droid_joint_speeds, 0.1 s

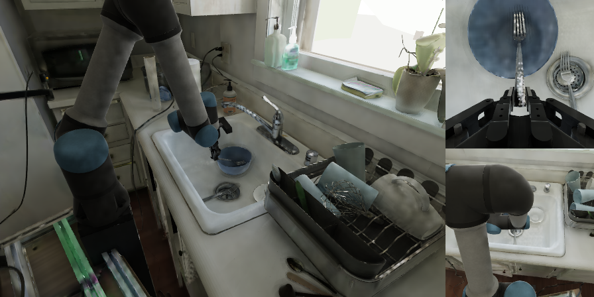R joints -173 -57 130 -172 -86 12, 461 207 -69, 14 8 -99, -8 -99 -10, 17. Camera 82 -623 555, 38 75 -54, 89 -46 -1

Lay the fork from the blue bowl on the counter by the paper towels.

[-0.01, -0.03, 0.01, 0.02, 0.00, -0.01, 1.00]
